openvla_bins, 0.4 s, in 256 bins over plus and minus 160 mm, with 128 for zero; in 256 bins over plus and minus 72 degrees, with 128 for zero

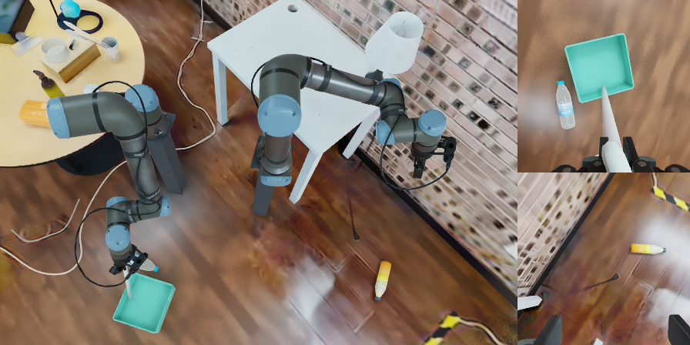R 589 -28 1327, 26 41 87, -28 90 -34, 88. L -536 374 1441, -21 54 81, -46 68 -57, 15. Camera 2200, 6 -39 -92

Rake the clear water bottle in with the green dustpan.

128 128 128 128 128 128 255 219 140 125 130 127 124 1
